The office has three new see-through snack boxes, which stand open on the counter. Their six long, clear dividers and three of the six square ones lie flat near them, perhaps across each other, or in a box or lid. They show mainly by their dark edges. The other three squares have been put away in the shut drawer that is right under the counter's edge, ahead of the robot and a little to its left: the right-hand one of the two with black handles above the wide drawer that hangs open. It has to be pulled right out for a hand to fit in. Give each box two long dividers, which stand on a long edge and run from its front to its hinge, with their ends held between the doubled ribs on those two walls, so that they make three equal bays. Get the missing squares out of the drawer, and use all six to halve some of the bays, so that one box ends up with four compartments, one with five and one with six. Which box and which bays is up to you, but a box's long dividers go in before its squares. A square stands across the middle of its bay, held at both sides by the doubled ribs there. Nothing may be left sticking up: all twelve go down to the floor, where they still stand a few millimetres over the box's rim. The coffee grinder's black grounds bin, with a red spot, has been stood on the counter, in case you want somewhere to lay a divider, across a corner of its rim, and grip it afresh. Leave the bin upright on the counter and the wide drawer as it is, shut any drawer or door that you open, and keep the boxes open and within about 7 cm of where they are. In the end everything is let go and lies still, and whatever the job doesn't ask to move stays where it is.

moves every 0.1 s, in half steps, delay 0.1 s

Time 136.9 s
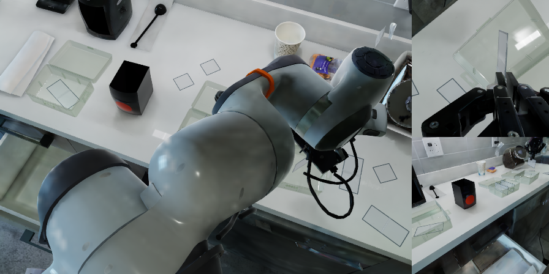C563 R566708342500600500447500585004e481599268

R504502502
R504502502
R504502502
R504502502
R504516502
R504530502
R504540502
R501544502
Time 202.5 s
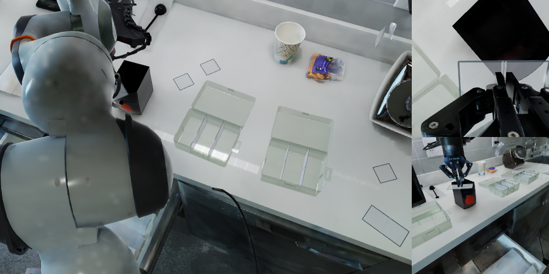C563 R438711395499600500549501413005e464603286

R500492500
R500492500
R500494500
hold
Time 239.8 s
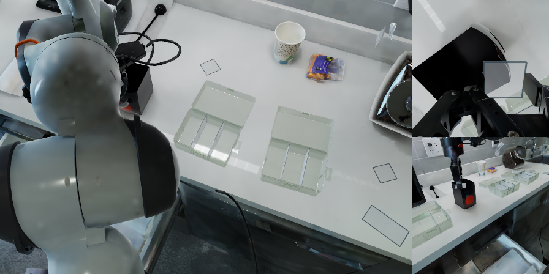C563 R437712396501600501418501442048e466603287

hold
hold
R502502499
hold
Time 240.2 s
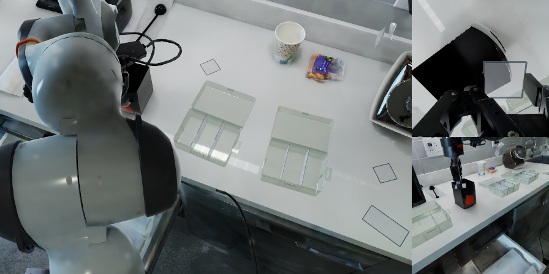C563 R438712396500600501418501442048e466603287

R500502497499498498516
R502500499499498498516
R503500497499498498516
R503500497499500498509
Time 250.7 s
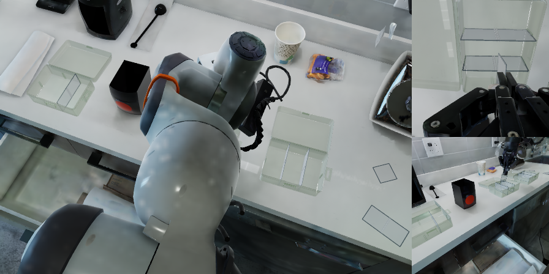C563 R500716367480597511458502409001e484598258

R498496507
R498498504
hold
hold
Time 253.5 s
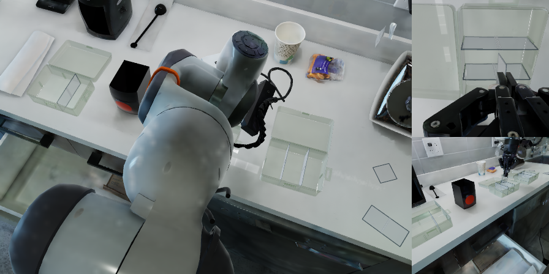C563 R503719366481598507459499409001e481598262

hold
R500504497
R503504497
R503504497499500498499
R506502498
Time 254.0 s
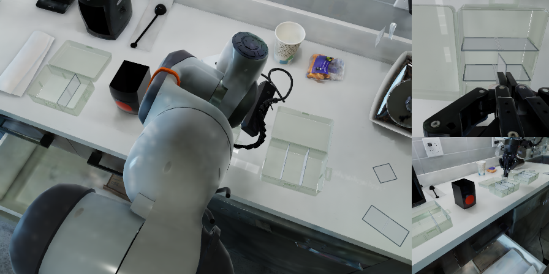C563 R503719366481598507458499409001e481598263

R506502498
R507502496
R507502496
R507502496
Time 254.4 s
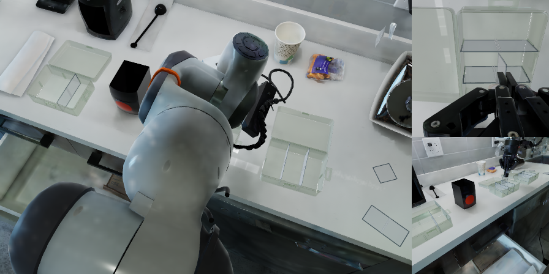C563 R504720366481598507458499409001e481598263

R506502498
R504502499
hold
hold
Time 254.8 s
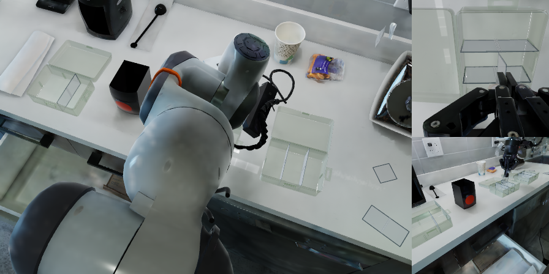C563 R504720365482598507459499409001e481598263

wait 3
R502500499
hold
R503498497
R502500496
R503500497
R503500497
R503500497
R504500499
R504500499
R504500499
R504500499
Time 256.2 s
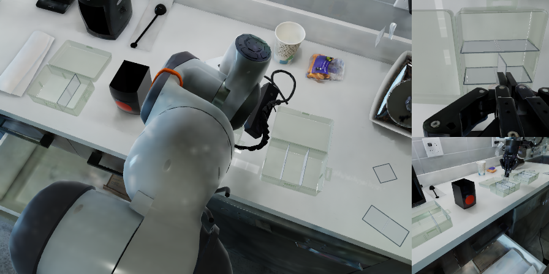C563 R505720365482598507459499409001e481598263

R503500497
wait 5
R502500496
R502500496
R503500495
R502500496
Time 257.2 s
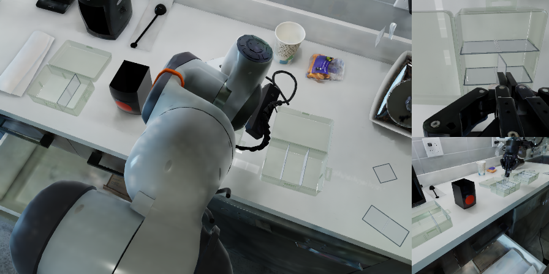C563 R506720365482598507458499409001e481598263

R502500496
R502498499
hold
R503498500
R503500500
R504500499
R506500500
R504500499
R504500499
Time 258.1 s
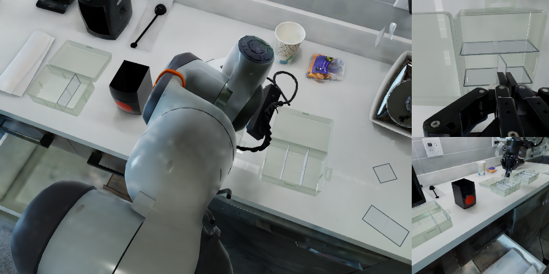C563 R506720364482598507458499409001e481598263

R504500499
hold
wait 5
R502500499497494497499
R502502499496490495499
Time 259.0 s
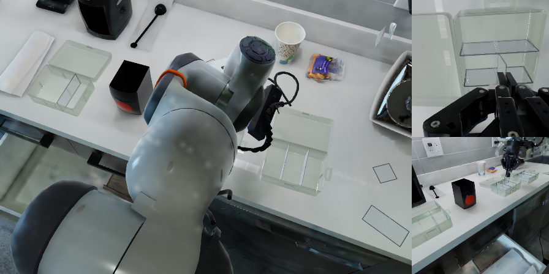C563 R507720364482598507459499409001e481598263

R502504499495488494499
R503504500492490494499
R501504502492492494499
R500502503493496495499
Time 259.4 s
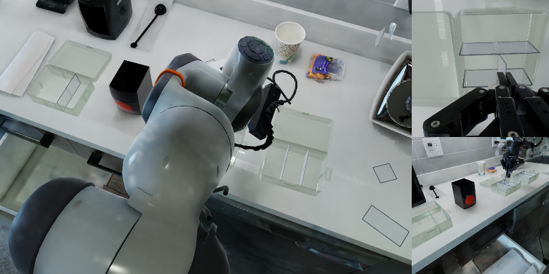C563 R507722364484599505463499407001e480598264

R498502501493498495499
R497502503495498497499
R497502503
R495504504496498495499
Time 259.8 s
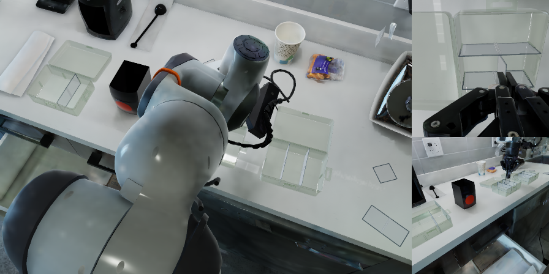C563 R507723363486599503464498407001e478598266

R495502504
R497500505
R497498505
R497496505
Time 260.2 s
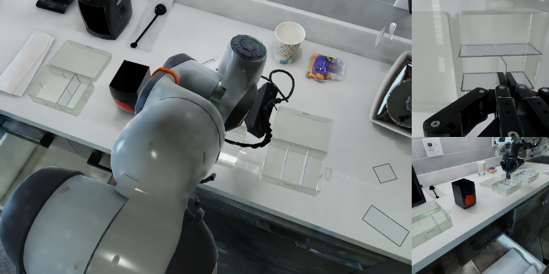C563 R507723363486599502465497407001e477598267

R497496505
R497496505
R497496505
R498496504
hold
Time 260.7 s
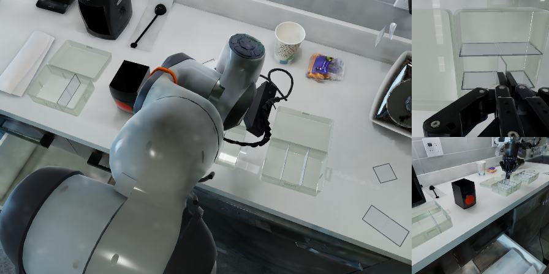C563 R507723364487599502465498406001e477598267

hold
hold
hold
hold
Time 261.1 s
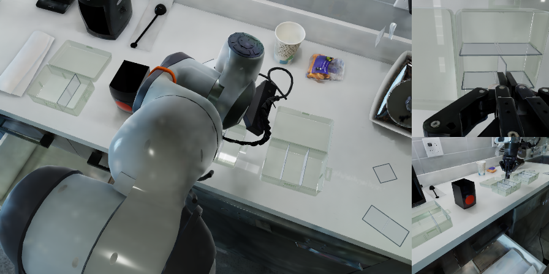C563 R507723364487599502465498406001e477598268

R499502498
R500506497
R502508499499498498499
R502512499
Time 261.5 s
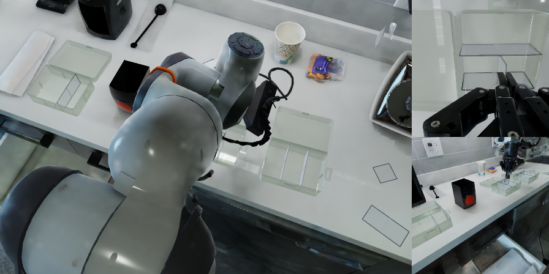C563 R507723364488599502465497407001e476598268

R500514500499498496499
R498518501499498496499
R498522501498498494499
R498526504499500493499
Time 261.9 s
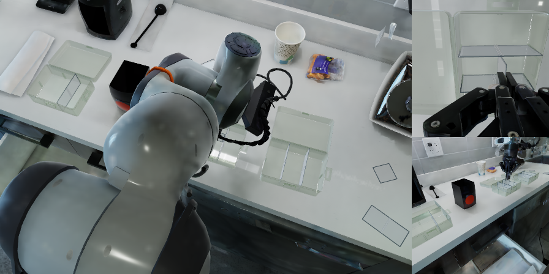C563 R507725363490599500465496406001e474598270

R500530506499500490499
R500532506501500492499
R497534505501502492499
R495536504501502492499
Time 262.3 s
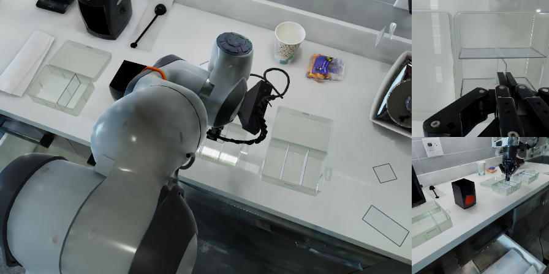C563 R508727364494600498466496406001e471598273

R494534502502502493499
R494530502
R494526502503502497499
R494522502
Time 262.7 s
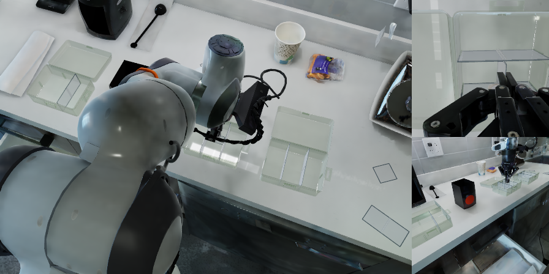C563 R508730364498600496466496406001e467599276

R494520502
R494516502
R494514502
R494514502
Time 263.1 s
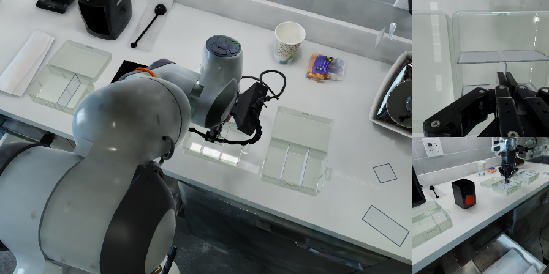C563 R508731364499600496465496406001e466599278

R494512502
R496512501
R499508498
R499504498
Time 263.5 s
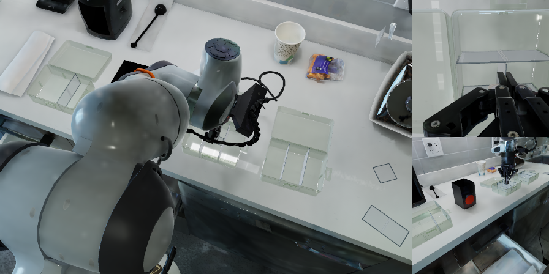C563 R507732364498600498464497407001e466599278

hold
hold
R500500497500498500521
R500500497500498500521
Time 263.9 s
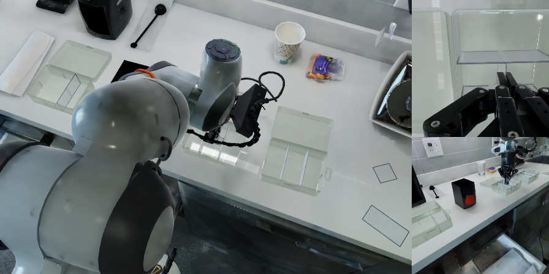C563 R507732364498600498465498406003e466599278

R500500497500500500519
R500498500500500500510
hold
hold
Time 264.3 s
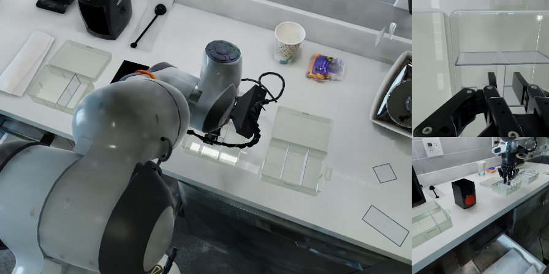C563 R507733364498600498465498406023e466599278

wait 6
R501472502
R501448504
R496436535500512503500
R487432564500524506500
